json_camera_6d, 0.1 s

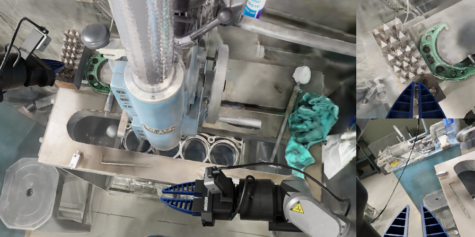R -25 181 703, -98 1 21, 13 -75 64, 16. L -342 -153 877, 38 -24 89, 80 57 -19, 5. Camera 878, 0 -31 -95
{"right": {"position": [-0.025, 0.181, 0.703], "rotation": [-0.160, -0.657, -0.737, 0.130, -0.754, 0.644], "gripper": 0.016}, "left": {"position": [-0.342, -0.153, 0.877], "rotation": [0.466, -0.784, -0.410, 0.798, 0.573, -0.189], "gripper": 0.005}}

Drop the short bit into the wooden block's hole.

{"right": {"position": [-0.025, 0.181, 0.703], "rotation": [-0.160, -0.657, -0.737, 0.130, -0.754, 0.644], "gripper": 0.016}, "left": {"position": [-0.342, -0.152, 0.880], "rotation": [0.467, -0.784, -0.409, 0.797, 0.574, -0.188], "gripper": 0.000}}
